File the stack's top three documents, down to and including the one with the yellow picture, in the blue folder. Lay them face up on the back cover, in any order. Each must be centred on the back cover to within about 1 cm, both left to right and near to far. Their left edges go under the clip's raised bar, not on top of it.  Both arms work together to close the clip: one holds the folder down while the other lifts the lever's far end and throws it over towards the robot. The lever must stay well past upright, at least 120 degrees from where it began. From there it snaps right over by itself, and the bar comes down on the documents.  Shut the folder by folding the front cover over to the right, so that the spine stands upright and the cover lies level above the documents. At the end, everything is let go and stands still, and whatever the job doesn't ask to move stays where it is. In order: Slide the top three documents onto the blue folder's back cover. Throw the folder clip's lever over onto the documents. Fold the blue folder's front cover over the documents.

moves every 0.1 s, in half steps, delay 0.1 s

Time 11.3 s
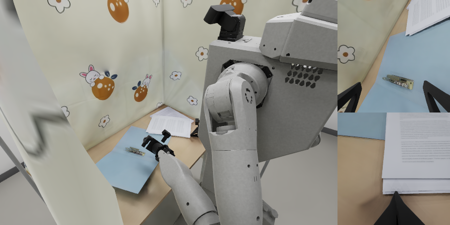C533 R542697481418555514517501598000e668635409 L477666433457538582571571504089e547636291

R485500493
R487500492500496500500
R487500492498496501500
R486500491498494501500
R487500492
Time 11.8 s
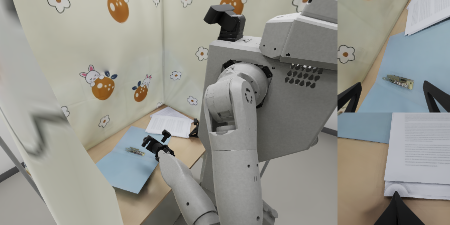C533 R539696480417555511514501599000e667636411 L477666433457538582571571504089e547636291

R487500492500496500500
R486502491500496500500
R487500492500494500500
R485500493
R485500493500496500500
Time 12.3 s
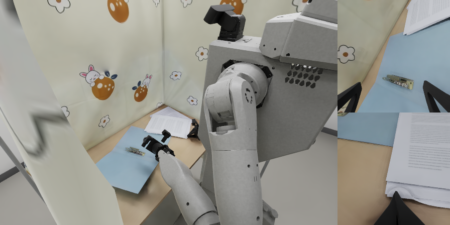C533 R536696478417555508511502599000e666638412 L477666433457538582571571504089e547636291

R487500492500496500500
R487500492500494500500
R485500493
R486500495500496500500
R485500493500496500500
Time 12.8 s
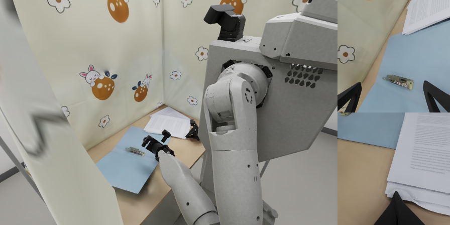C533 R533696477417555505507501600000e665639415 L477666433457538582571571504089e547636291

R485502493500494500500
R487500492
R485500493500496500500
R485500493500494500500
R485500493
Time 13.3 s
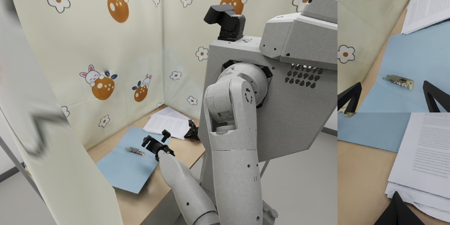C533 R530696476416555503504501600000e664641416 L477666433457538582571571504089e547636291

R488500497
R486502495500496500500
R485500493
R484500495500494500500
R484500495
